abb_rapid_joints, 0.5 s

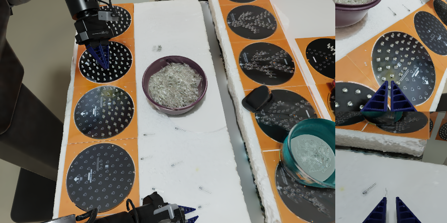R joints 8 -37 -3 -117 -44 37 -98, 441 -303 75, 86 23 -46, 26 -97 1, 14. L joints 20 21 15 -130 81 84 123, 221 136 75, 30 -79 -54, -65 -58 49, 6. Camera 381 -323 643, 3 45 -89, 100 -7 0
T_ROB_R: MoveAbsJ [7.8,-37.1,-3.2,-117.3,-43.5,36.8,-97.7], vmax, fine, tool0;
T_ROB_R: g_MoveTo 14.4;
T_ROB_L: MoveAbsJ [20.4,21.2,14.9,-130.4,80.7,83.8,122.9], vmax, fine, tool0;
T_ROB_L: g_MoveTo 6.3;

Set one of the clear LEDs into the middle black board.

T_ROB_R: MoveAbsJ [8.4,-36.0,-1.3,-114.6,-44.1,32.2,-100.2], vmax, fine, tool0;
T_ROB_R: g_MoveTo 13.6;
T_ROB_L: MoveAbsJ [21.7,21.3,9.6,-127.0,83.6,85.1,126.6], vmax, fine, tool0;
T_ROB_L: g_MoveTo 6.0;
